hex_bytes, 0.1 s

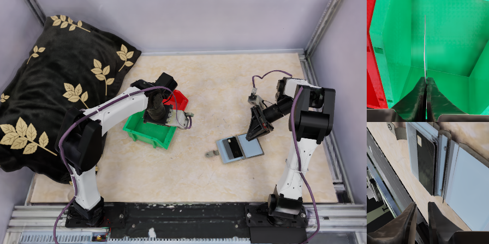R 211 896 442, -80 55 -22, 54 83 14, 12. L -150 862 502, 5 98 16, -25 17 -95, 1. Camera 953, -4 87 49, 100 4 0

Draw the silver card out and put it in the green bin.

800800800800800800DB17FF801821800800800FFF
